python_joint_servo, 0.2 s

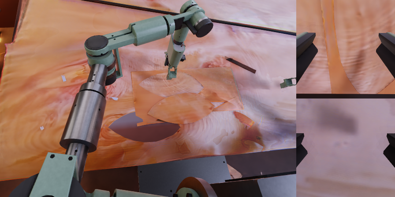R joints 116 -71 -65 -117 26 135 6, 400 -464 34, 24 -1 -97, -2 -100 1, 75. L joints 8 87 -16 -62 -78 92 20, 522 101 32, -1 4 -100, -100 2 1, 64. Camera 38 296 755, 43 -11 -89, -11 -99 6
right.servo_j([2.023, -1.237, -1.128, -2.046, 0.452, 2.356, 0.112])
right.gripper.move(0.075)
left.servo_j([0.148, 1.522, -0.282, -1.087, -1.361, 1.599, 0.351])
left.gripper.move(0.064)

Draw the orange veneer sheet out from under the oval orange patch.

left.servo_j([0.118, 1.506, -0.258, -1.040, -1.393, 1.554, 0.385])
left.gripper.move(0.066)
